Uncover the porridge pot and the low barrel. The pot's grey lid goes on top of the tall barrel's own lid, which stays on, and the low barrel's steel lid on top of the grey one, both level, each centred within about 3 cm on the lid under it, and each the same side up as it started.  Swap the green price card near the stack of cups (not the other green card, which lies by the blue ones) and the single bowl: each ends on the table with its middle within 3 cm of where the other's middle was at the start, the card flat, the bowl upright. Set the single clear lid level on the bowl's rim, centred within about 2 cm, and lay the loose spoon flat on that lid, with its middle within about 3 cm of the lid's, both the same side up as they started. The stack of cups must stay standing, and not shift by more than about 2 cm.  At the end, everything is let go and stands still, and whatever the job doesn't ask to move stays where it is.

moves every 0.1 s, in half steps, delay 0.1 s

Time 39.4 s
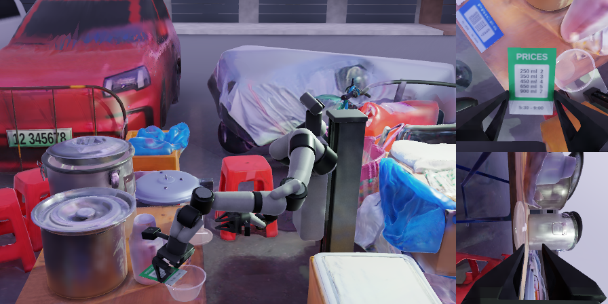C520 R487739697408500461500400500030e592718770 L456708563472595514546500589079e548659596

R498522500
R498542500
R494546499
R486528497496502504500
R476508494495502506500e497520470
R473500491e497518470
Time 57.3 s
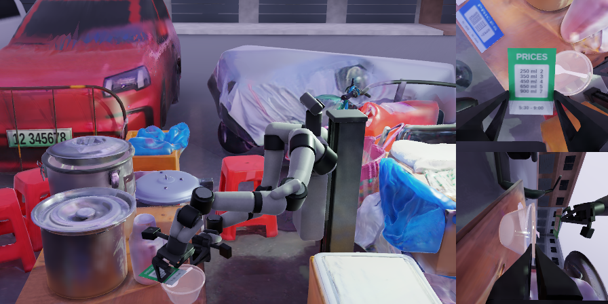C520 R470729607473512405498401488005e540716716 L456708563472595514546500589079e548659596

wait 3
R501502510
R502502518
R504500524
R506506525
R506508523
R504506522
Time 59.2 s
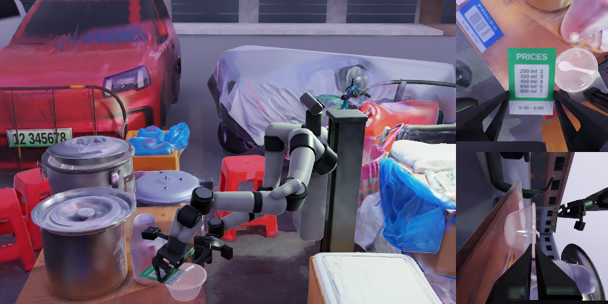C520 R471733614473503404499400498005e541718720 L456708563472595514546500589079e548659596

hold
R498500498500500500526
R500500500500498500526
R498500500500500500519
hold
hold
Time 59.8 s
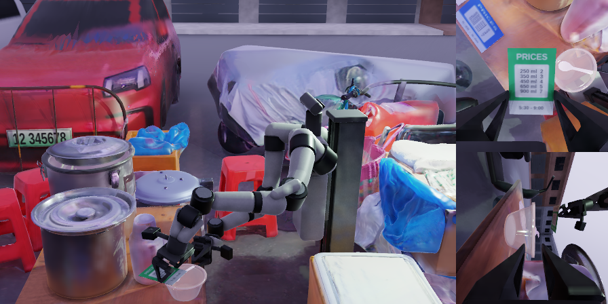C520 R471733614473503404499400497029e541718720 L456708563472595514546500589079e548659596

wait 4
R506496521498498502500
R510490537496498504500
R511496535
R515498530
R515478530
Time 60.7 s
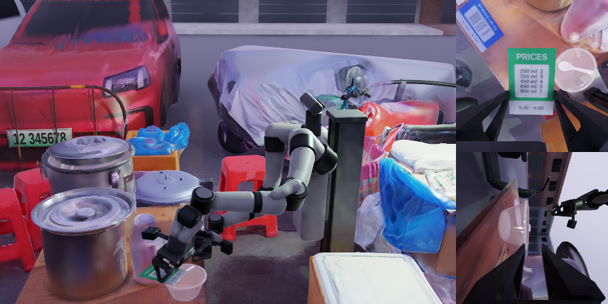C520 R471729619473499404502400500029e543720724 L456708563472595514546500589079e548659596

R511474527
R510484521
R509502511
R508512505
R506512503
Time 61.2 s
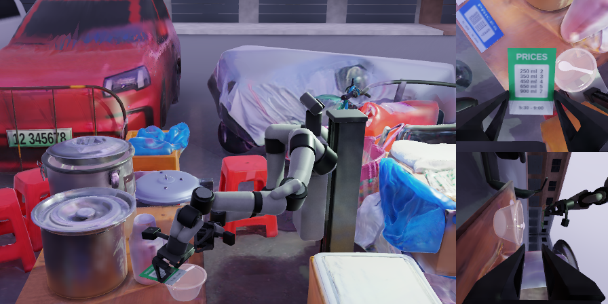C520 R473723623473499404502400500029e547722728 L456708563472595514546500589079e548659596

R506512501
R506510501
R504506500
R502504500
hold
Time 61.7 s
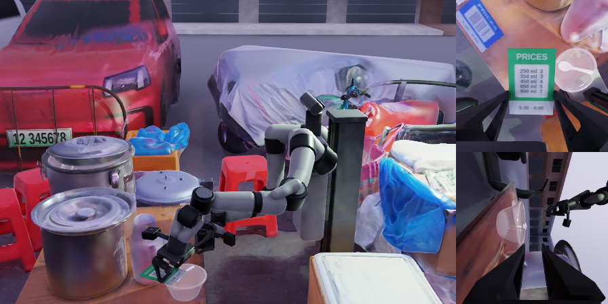C520 R473724624473500404501400499029e547722728 L456708563472595514546500589079e548658596

hold
R500488500e502488500 L500488500e498486502
R500474500e502474500 L500474500e498472502
R500462500e500462500 L500460502e498462502
R498456500e500456500 L498452500e498456502
R498454500e500456500 L498454498e498456502
R498454500e500456500 L498456498e498456502
R498454500e500456500 L498454500e498456502
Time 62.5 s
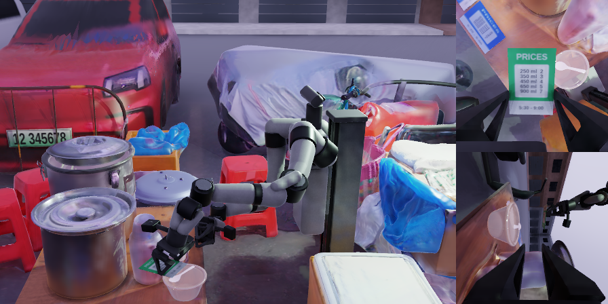C520 R474717623474500404501400499029e547715728 L456701563473595515546500589079e548651596

R498454500e500456500 L500454498e500456500
R498454500e500456500 L500454500e500456500
R498456500e500458500 L500456500e498458502
R498456500e500458500 L500456500e498458502
R498456500e500456500 L500458500e498458502
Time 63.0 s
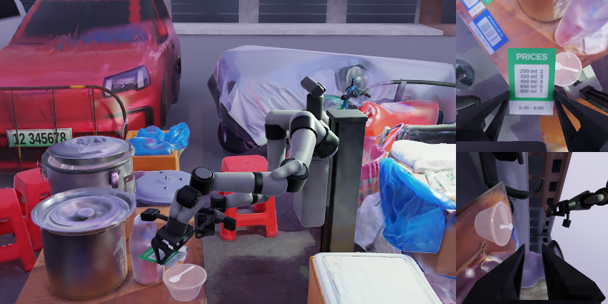C520 R474708623474500404501400499029e547707728 L456692563473595515546500589079e548643596

R498466502e500466500 L498466500e498466502
R500480500e500480500 L498480500e498480502
R500492500e500492500 L498492502e498492502
Re500494500 Le500500500
Re500494500 Le498500500
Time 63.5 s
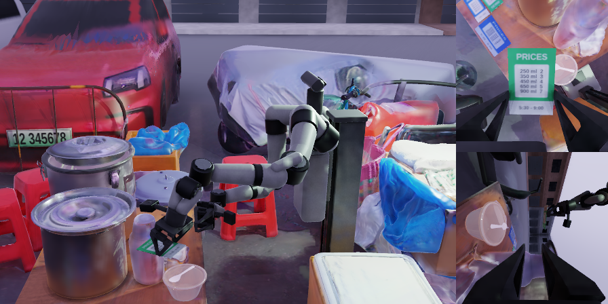C520 R473703624474500404501400500029e547702729 L455686563472595514546500589079e549637595

Re500494500 Le498500500
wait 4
R492500521516496500500 L520502522500524500500
R486500541534492501500 L538504544500550502500
R474492566550486507500 L553510549500560502500
R471490574558482508500 L560512542500556500500
R470492580563480510505 L558512546500556500500
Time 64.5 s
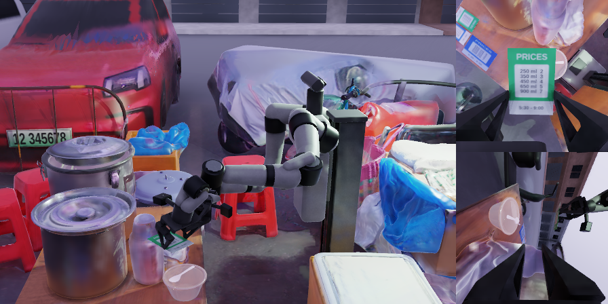C520 R471704633480526405502404473029e542699736 L462687572476594524573502568079e558636591

R472492580563480510505 L552510549500558500500
R470492581564480508500 L547510553500558502500
R468492581564482508500 L543510558502558502500
R468494581564482508500 L538512568500554500500
R476496580564480508500 L535514574500548498500
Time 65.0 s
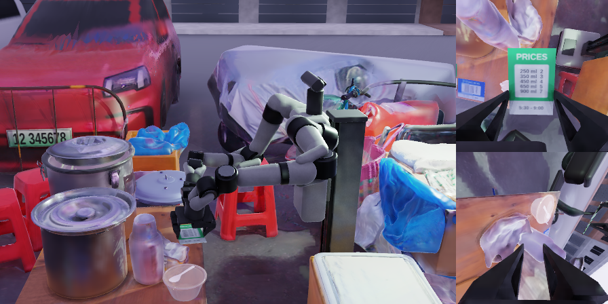C520 R464704653492572432515433427033e524682748 L472689587487593533597505523079e568631588

R478498578564480508505 L530518583502532496500
R479496576564482508505e450396499 L526518585503516494500
R485496573564482508505 L517518592500512496500
R489496569564482508500 L509516593500512498500
R492498564523512508506 L505518597500510498500
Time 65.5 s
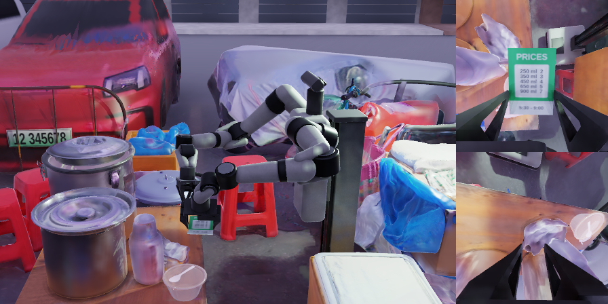C520 R460706673495598482530484406038e513660752 L478694608498593536600502499079e569630588

R493498556485542511505e536504602 L500518602500510498500
R501516566469558509508e562526629 L500514606502512500500e478558502
R500534584473560507506 L499514608502514500500e473564507
R509530569469556507508 L503520607502514496500
R510524563469556509505 L509526611503512494500
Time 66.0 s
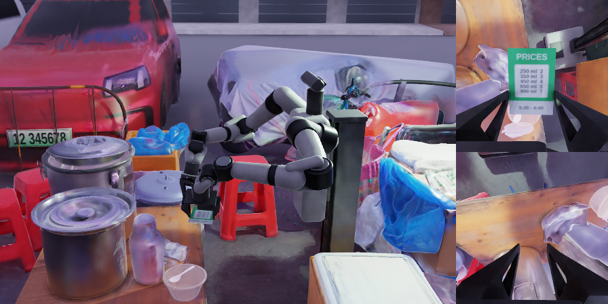C520 R460706687479595475494473404049e522660771 L478698633501593536599503490079e565640589

R514524562471556509507 L502510599502512498500
R516528562471556507506 L498500584502510500500
R518528560469556509508e590536549 L496500558500506500500
R518528558469556511506e587534539 L501502546500506498500e475498514
R525534555469556509507 L502498524e483482506
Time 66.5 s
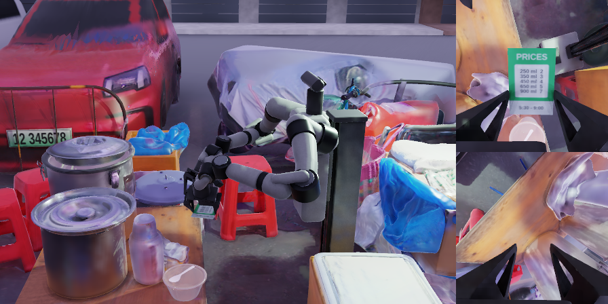C520 R461710702455583467453446430060e543668788 L480703654507593537598500481079e557650593

R525532553469556507505 L494494503
R519524556471556509508 L490492495
R519522554471556511506 L496496498
R517518556473554511508
R507504557472556515505 Le498478500
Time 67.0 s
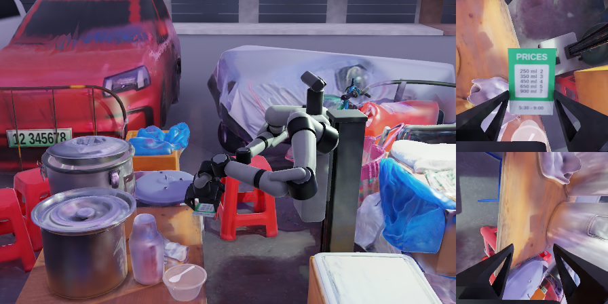C520 R468719716435572475432430478071e555669793 L479703656508593537598500480079e555648594

R505500549474550516506 Le498476500
R510506537477540510500 L500496498
R505502527483530508500
R506502521489524507500
R501496508493512505500
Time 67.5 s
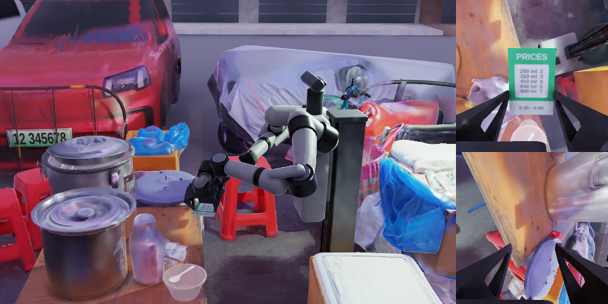C520 R470721727423562490437424517077e556668794 L479703656508593537598500481079e554646594

R498494500496504504500
R494490497
R496492498
R498492496
R498492496
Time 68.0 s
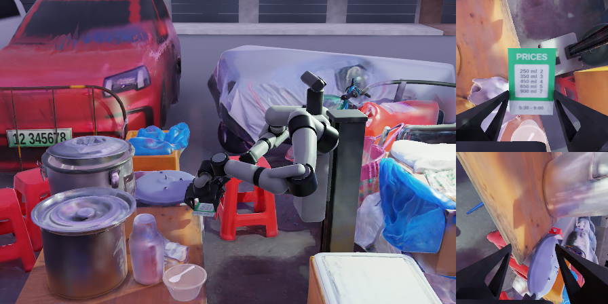C520 R470721728422561492438424521077e556669793 L479702656507593537598500481079e554646594

R498494498
R498496498
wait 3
B503499494
B506498489
B508497484
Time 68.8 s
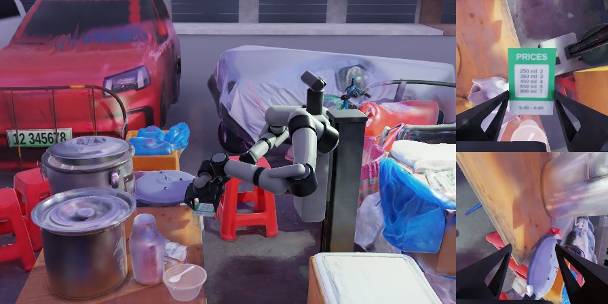C520 R470721728421561492439424521077e557669793 L479703656508593537598500480079e554646594

B510496482
B510495481
B510495481
B510495481
B510495481
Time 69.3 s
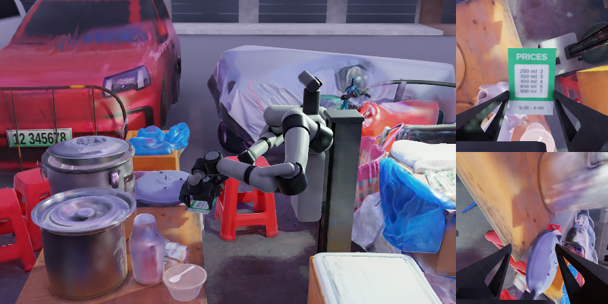C520 R468721734421561495440424524077e558669795 L474703662509593536597500476079e546646596

B510495481
B511495481
B511495482
B511495482
B510495482
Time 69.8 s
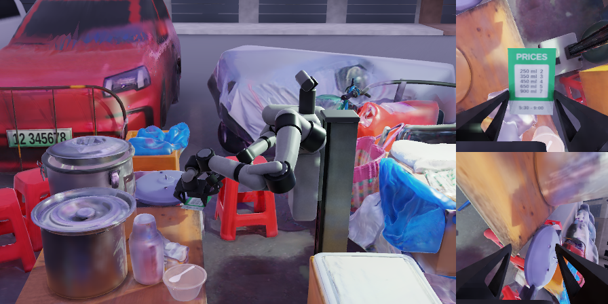C520 R466721741420561499442424527077e559669798 L469703669511593536596500471079e538646599

B510495481
B510495481
B510495481
B511495481
B511495481
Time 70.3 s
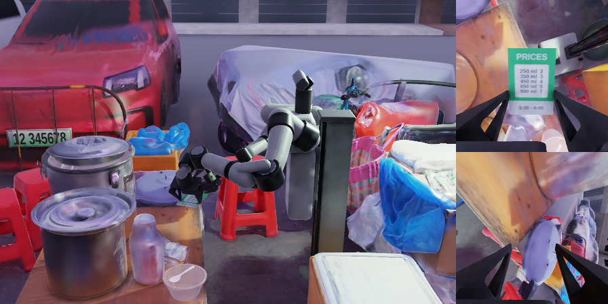C520 R465721748420561503443424530077e561669800 L464703675513593535594500467079e530646603

B511495481
B510495481
B510495481
B510495481
B511495482
